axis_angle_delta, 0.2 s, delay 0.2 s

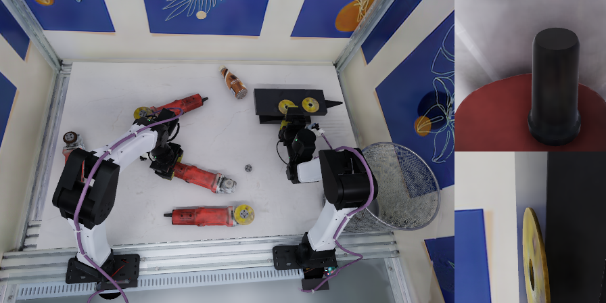R 475 -297 103, 99 -2 -16, -16 1 -99, 61. L 305 107 30, -12 -24 -96, 92 -39 -1, 49. Camera -18 23 925, 39 -10 -91, -6 -99 9

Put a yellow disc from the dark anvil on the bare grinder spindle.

right position: 0.0 0.0 0.2; rotation: -0.44 -0.82 0.37 0.7; gripper: 6.0
left position: 0.0 0.0 0.0; gripper: 0.7
